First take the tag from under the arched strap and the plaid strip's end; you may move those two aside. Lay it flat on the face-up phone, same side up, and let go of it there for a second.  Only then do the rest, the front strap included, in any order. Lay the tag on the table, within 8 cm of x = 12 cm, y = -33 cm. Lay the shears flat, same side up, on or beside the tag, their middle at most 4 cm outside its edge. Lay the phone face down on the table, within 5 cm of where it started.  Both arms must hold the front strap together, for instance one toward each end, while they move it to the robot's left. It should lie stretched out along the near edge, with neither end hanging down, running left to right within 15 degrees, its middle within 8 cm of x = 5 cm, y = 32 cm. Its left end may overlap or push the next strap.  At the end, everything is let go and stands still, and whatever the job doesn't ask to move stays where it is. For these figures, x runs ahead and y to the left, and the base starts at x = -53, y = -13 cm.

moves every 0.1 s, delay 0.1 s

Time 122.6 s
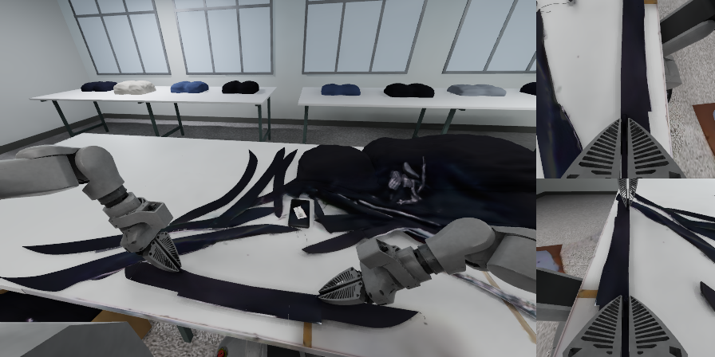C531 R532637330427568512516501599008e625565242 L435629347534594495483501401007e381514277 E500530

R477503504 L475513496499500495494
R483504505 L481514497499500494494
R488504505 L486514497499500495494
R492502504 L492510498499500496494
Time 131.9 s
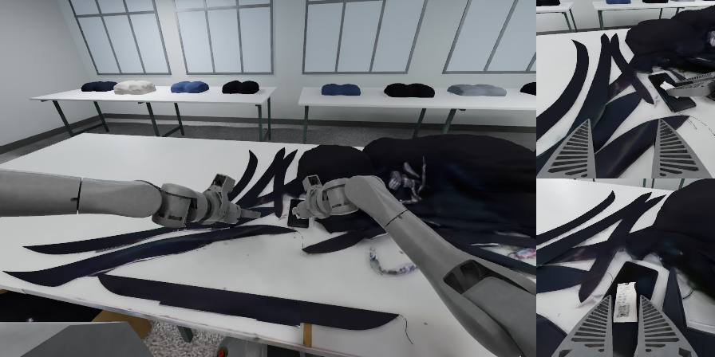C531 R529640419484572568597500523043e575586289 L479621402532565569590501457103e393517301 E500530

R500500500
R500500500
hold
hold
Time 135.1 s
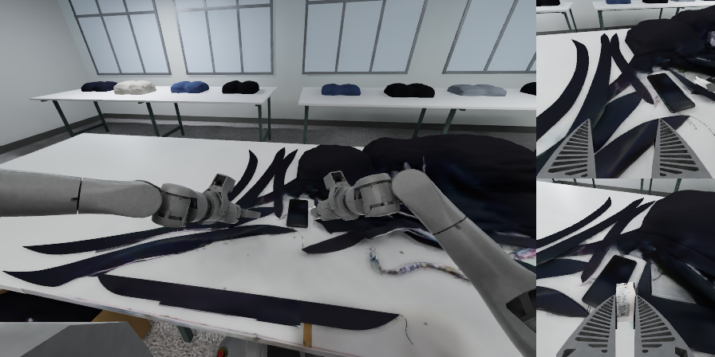C531 R543628402484572568597500523029e590587278 L479621402532565569590501457103e393517301 E500530

R524502471e539491472
R530500474
R528500473
R523502471
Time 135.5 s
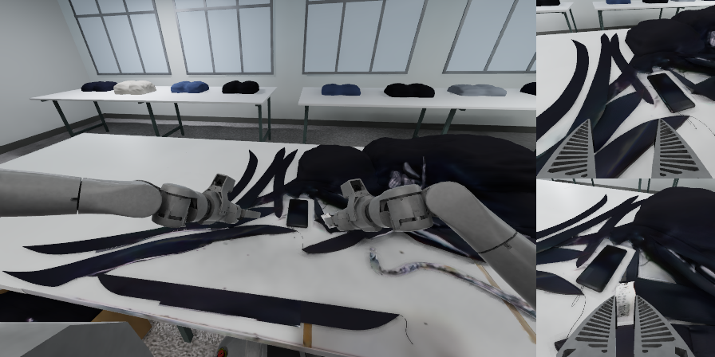C531 R552628393484572568597500523029e601585269 L479621402532565569591501457103e393517301 E500530

R522503470
R522503470e527484466
R522504470e526482465
R523503470
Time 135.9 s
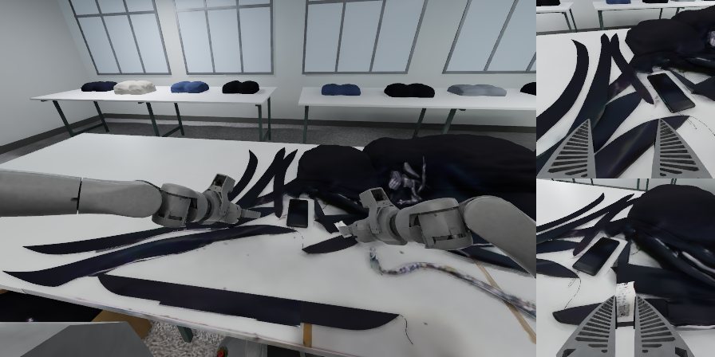C531 R563628381484572568597500523029e612580254 L479621402532565569591501457103e393517301 E500530

R523504469
R523506469
R523506469
R522506469
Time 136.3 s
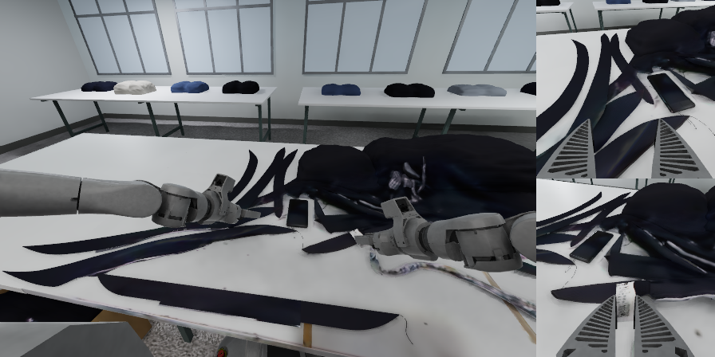C531 R572628370484571568597500523029e618574240 L479621402532565569591501457103e393517301 E500530

R522506469
R522506469
R522505469
R522504469
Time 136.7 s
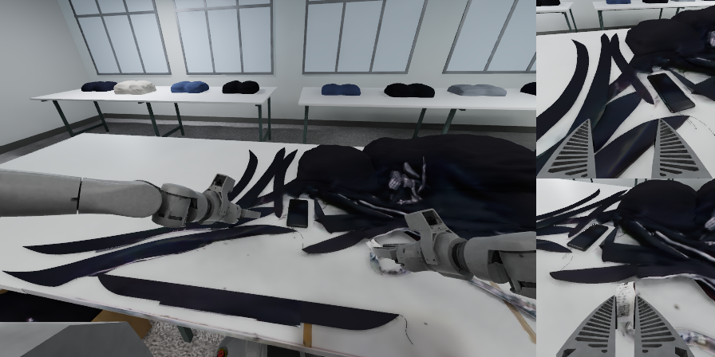C531 R582629359484572568597500523029e619569225 L479621402532565569591501457103e393517301 E500530

R522504469499501500500
R523504470e490490463
R523503471
R524501471
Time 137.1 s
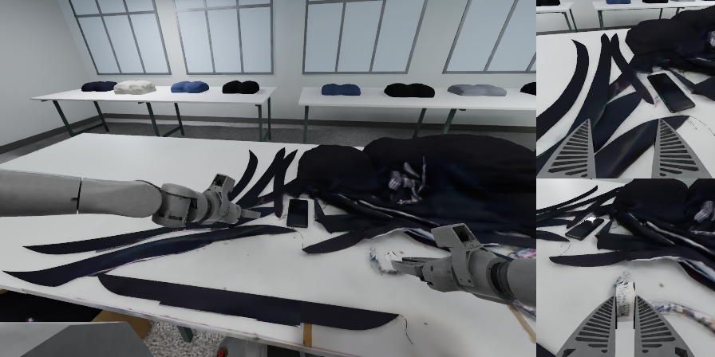C531 R591630348484572567597500523029e617564211 L479621402532565569591501457103e393517301 E500530

R524501471
R524502471
R525502472
R526502472
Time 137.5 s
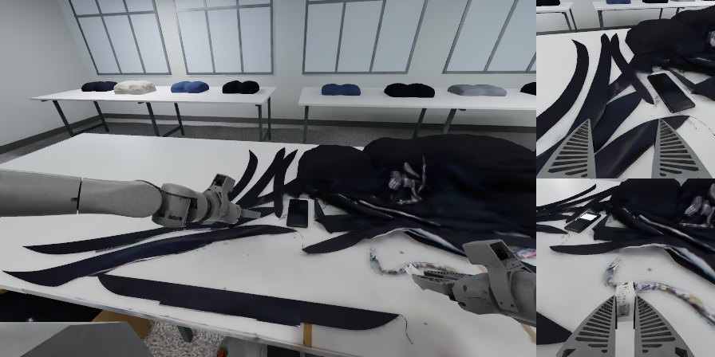C531 R599630339484572567597500523029e613558200 L479621402532565569591501457103e393517301 E500530

R527501472
R527500473e481493477
R527500473e479498479
R528501475
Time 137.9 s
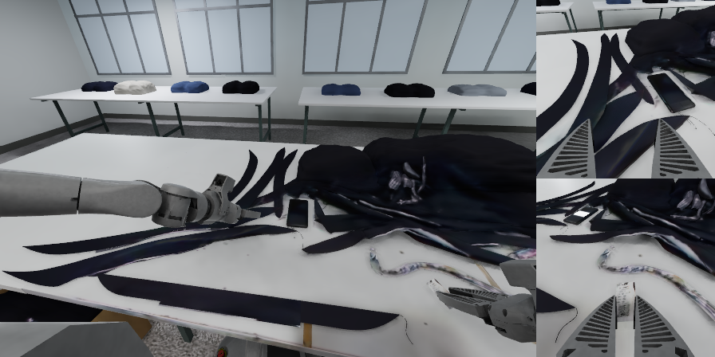C531 R609631326483572567597500524029e608552189 L479621402532565569591501457103e393517301 E500530

R528503475
R524510478e482504489
R519513483e482511493
R514511491
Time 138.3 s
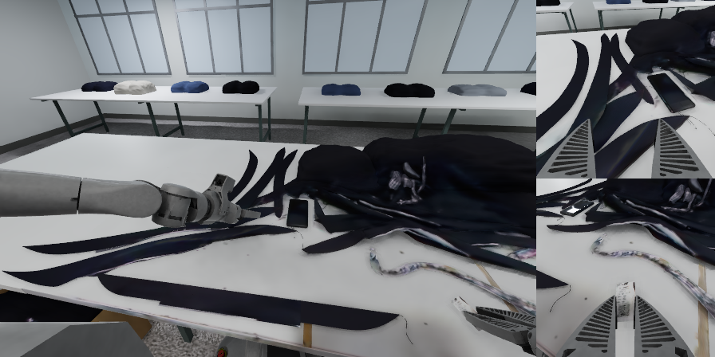C531 R618634316484573567597500523029e601551184 L479621402532565569591501457103e393517301 E500530

R509504497
R506505498
R505507498e489512501
R506507498e488514501
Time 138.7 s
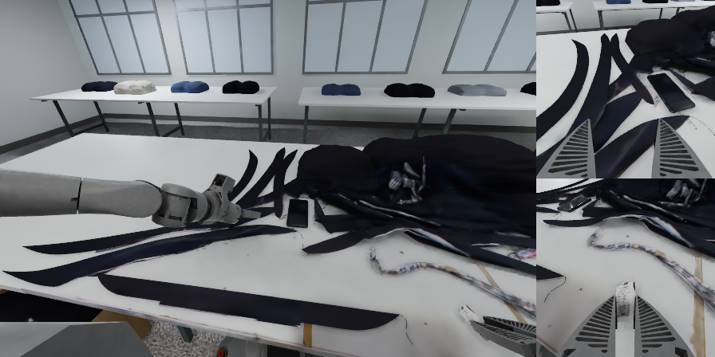C531 R621638313484573567597500523029e599554183 L479621402532565569591501457103e393517301 E500530

R505504501
R505504500
R504504500
R504504500
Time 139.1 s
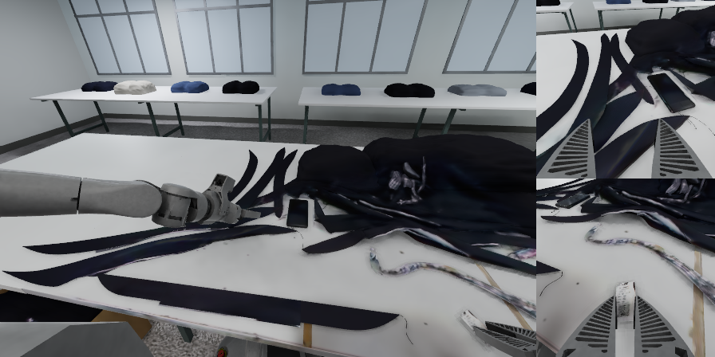C531 R622640312484573567597500523029e596557184 L479621402532565569591501457103e393517301 E500530

R504504500e492508501
R503502501e492509501
R502499503
R502499502
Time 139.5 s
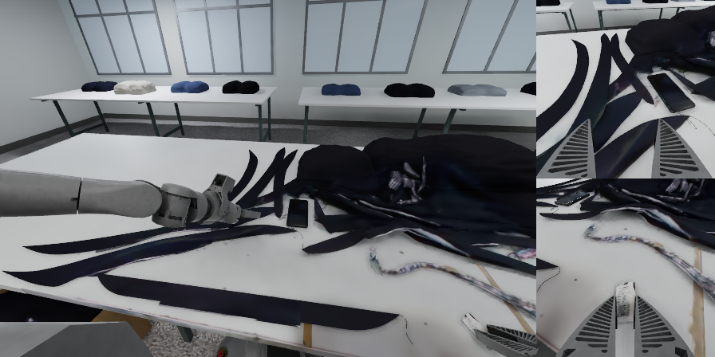C531 R623642311484572567597500523029e595559184 L479621402532565569591501457103e393517301 E500530

R502499501
R502499501
R501499501
hold
R501499501500501500516 L510503503500499500500
R501499501500501500516 L520505506500497500500
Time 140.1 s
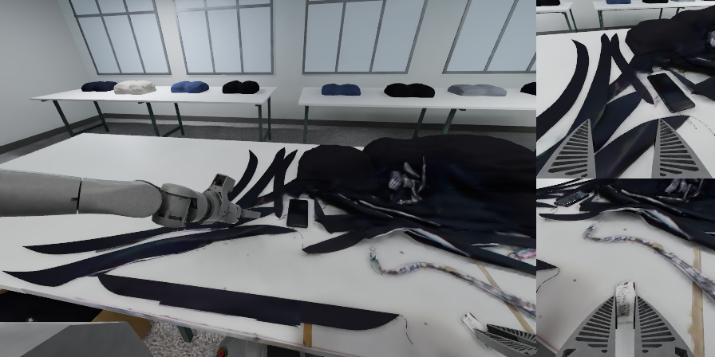C531 R623642311484572567597500522029e594559184 L479621402532565569591501457103e393517301 E500530

R504485499500501500510 L527507506500497500500
R507472497 L528508505500497500500
R511472492499505501500 L528509505500497499500
R517478488497509501500e491500495 L528509505499497499500
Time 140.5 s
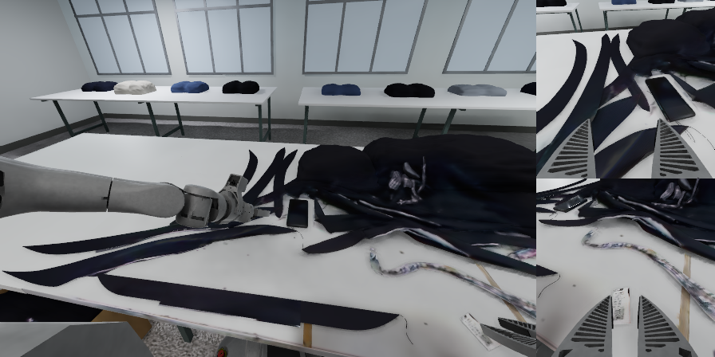C531 R626636311486572568598499521043e595558183 L487623405528564571592501462103e400520308 E500530

R524489485496515501500e487508498 L527509505499496500500
R525497486496518502500 L528507506500496500500
R527501486496520503505 L529508505500497500500e524517515
R528501486496520502505 L528509505500497500500e524517513
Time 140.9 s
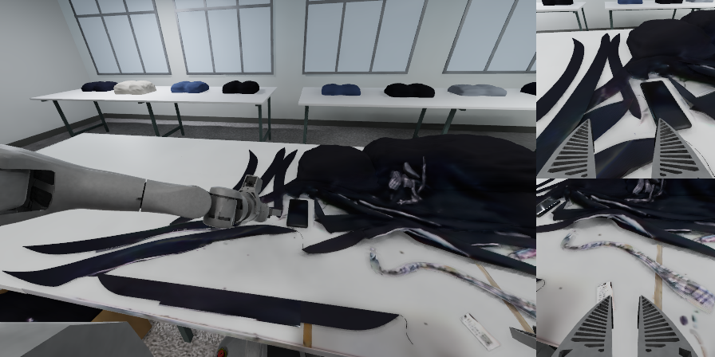C531 R635631306498575566600500503043e591559182 L497625408524564573595501468103e409524316 E500530

R528501486496519502500 L527514502499497500500
R527502487496519502500 L528511503499497500500
R527502488496519502500 L528508505499497500500
R525501489496519502500 L528508505499496500500
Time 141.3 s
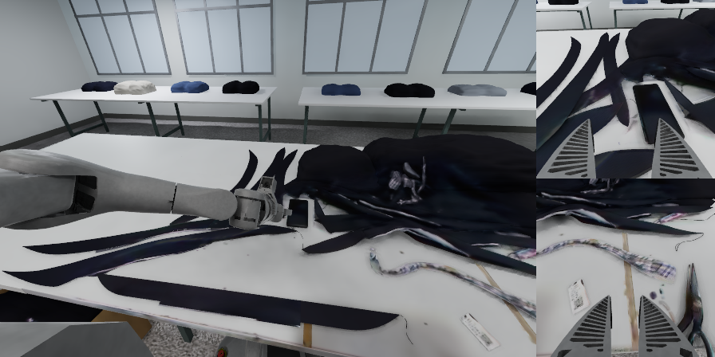C531 R649632299516580558596501472047e589568188 L508628411520564574596501473103e421530321 E500530

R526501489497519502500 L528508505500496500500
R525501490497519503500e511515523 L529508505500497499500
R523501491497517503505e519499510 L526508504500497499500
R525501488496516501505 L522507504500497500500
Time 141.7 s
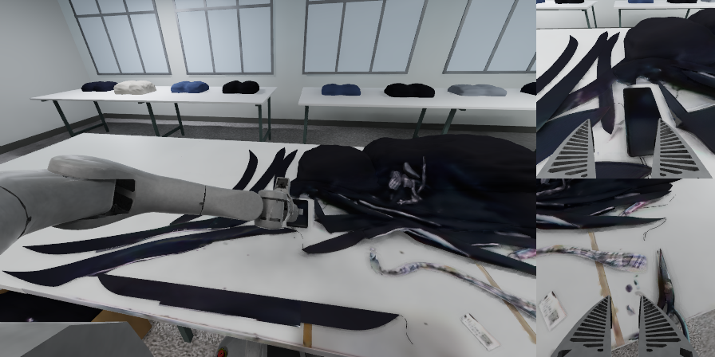C531 R658633295526583550587502450047e589577197 L517630413517564575597501477103e431533324 E500530

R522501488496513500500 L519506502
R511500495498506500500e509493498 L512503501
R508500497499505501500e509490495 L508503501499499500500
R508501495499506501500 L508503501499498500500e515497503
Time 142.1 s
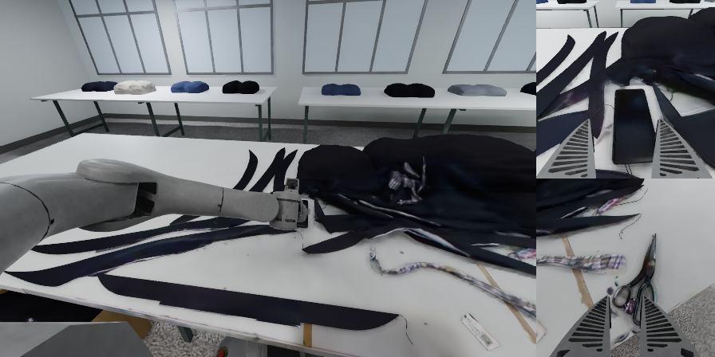C531 R667633291534585540576501435051e595576199 L524632415515564575598501480103e440536326 E500530

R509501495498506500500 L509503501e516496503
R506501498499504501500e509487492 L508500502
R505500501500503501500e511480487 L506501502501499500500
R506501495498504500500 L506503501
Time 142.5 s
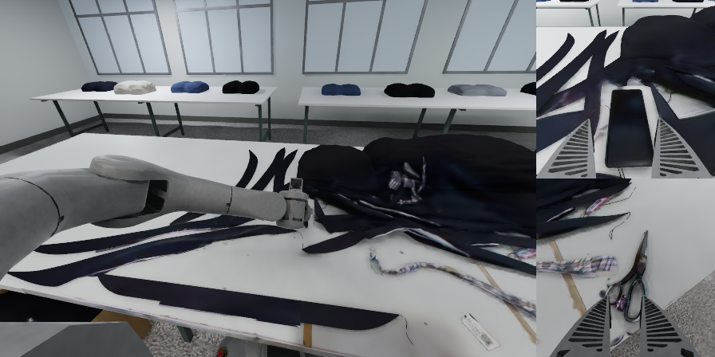C531 R670633290536586537572500430051e597573199 L526632416513565575598501482103e444535326 E500530

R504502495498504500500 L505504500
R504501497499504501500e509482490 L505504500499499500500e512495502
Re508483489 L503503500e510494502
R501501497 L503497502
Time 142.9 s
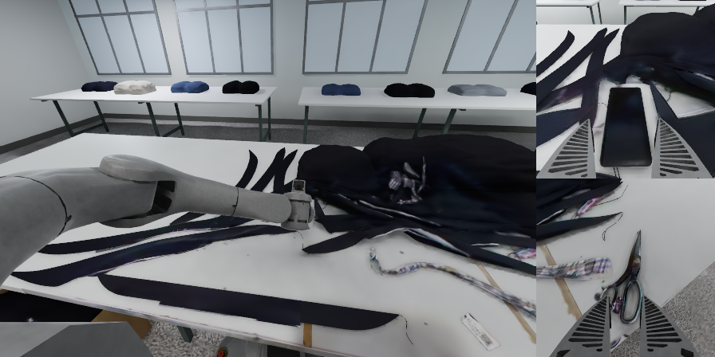C531 R672633288538586534567500426051e601568195 L528634416512565575599501484103e447535326 E500530

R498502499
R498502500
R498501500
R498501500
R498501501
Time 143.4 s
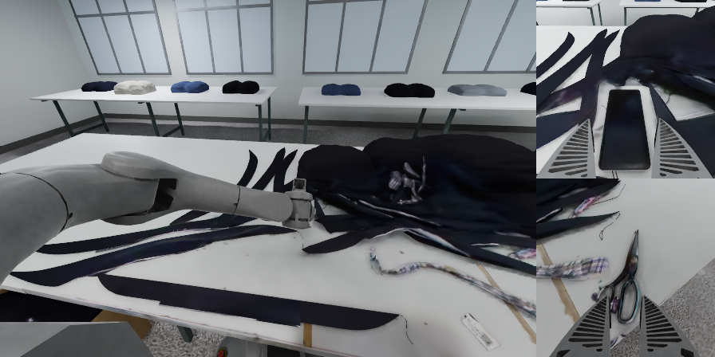C531 R673633288538587533567499426051e602566194 L528633416512565575599500484103e448534327 E500530

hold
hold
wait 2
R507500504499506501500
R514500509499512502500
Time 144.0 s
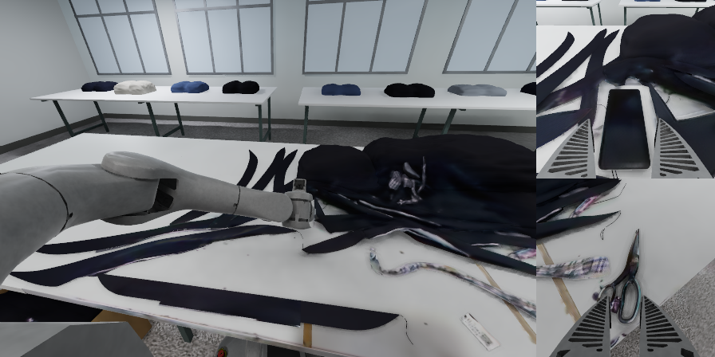C531 R673634288538587532566499425051e603565195 L528634416512565575599500484103e448534327 E500530

R519498515499514503500e527488516
R520497516499515503500e535470510
R520498512498514501500
R517499508498511501500
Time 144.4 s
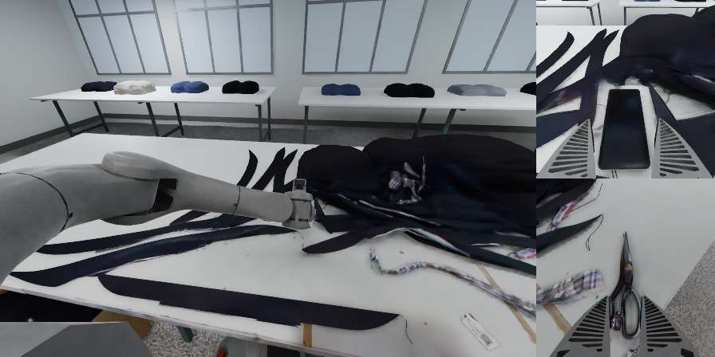C531 R678634292538589524551501414051e611562200 L528634416512565575599500484103e448534327 E500530

R513500506498508501500e527462508
R508500502498504500500e518470505
R506500502498503500500
R507499504499505501500
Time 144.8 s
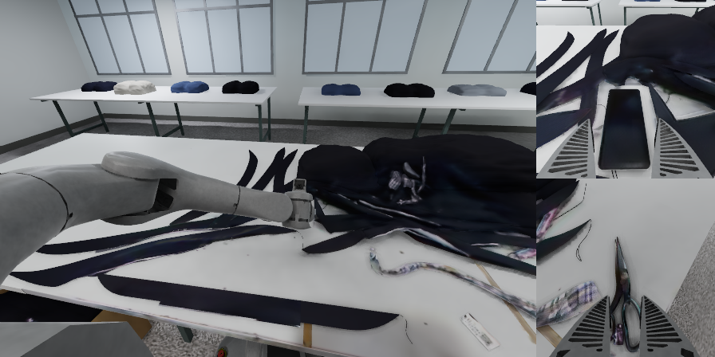C531 R683634295539590517540500408051e621548202 L528634416512565575599500484103e448534327 E500530

R508498506500505501500
R507498505500505500500
R507498504499505500500e510485509
R507498504499504500500
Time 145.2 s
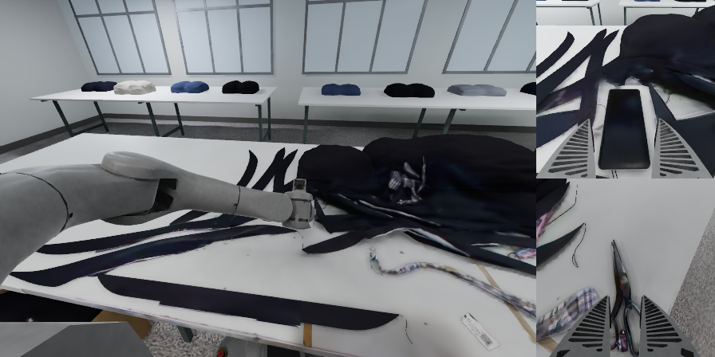C531 R685634296539591513533500406051e624545206 L528634416512565575599500484103e448534327 E500530

R505499503
R502498502
R501498501
R501498501
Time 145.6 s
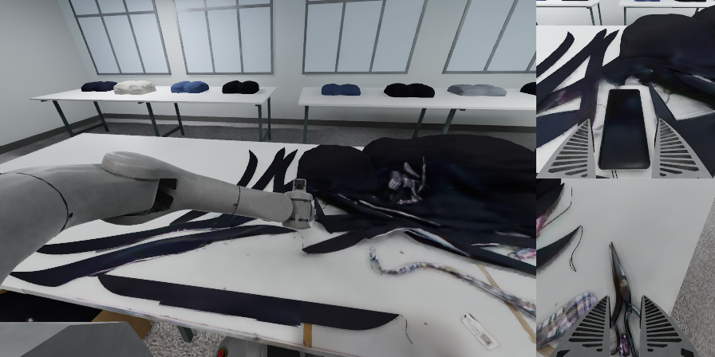C531 R686635297539591512530499405051e626542208 L528634416512565575599500484103e448534327 E500530

R501498502
R501498502
R501498502
hold
hold
